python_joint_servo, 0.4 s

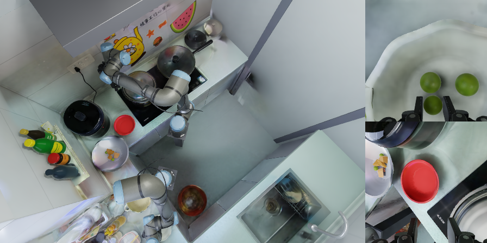R joints -103 -98 -81 -103 117 -23, 483 -332 349, -6 47 -88, 11 -87 -47, 40. L joints 28 -91 -141 -37 90 131, -53 586 31, 0 0 -100, -22 -98 0, 27. Camera -124 130 1582, 6 -26 -96, -97 -24 0
right.servo_j([-1.794, -1.703, -1.421, -1.802, 2.036, -0.405])
right.gripper.move(0.040)
left.servo_j([0.496, -1.583, -2.452, -0.651, 1.577, 2.288])
left.gripper.move(0.027)

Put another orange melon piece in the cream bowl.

left.servo_j([0.479, -1.334, -2.455, -0.845, 1.572, 2.281])
left.gripper.move(0.029)
